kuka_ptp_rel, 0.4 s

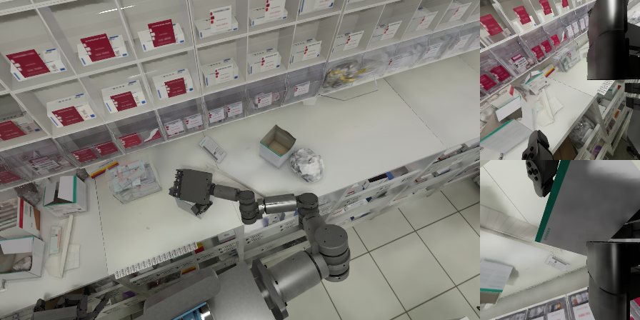R joints 151 -72 7 89 -1 -29 -149, 502 -162 140, 24 -43 -87, -97 -14 -20, 101, tips -100 -10 162, -172 -135 131, -143 -154 150, -51 -80 42, -35 -101 40. L joints -99 -52 -130 94 -96 -144 -22, 342 443 143, 94 -2 -34, -2 -100 0, 168, tips -105 4 160, -204 186 113, -182 211 113, -47 84 41, -29 104 40. Camera -79 -64 1305, 48 -24 -85, -45 -89 0

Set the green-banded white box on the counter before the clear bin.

R: PTP_REL {A1 1.29, A2 -0.26, A3 -2.21, A4 -1.69, A5 2.34, A6 5.91, A7 -1.61}
R: GRIP(90.0)
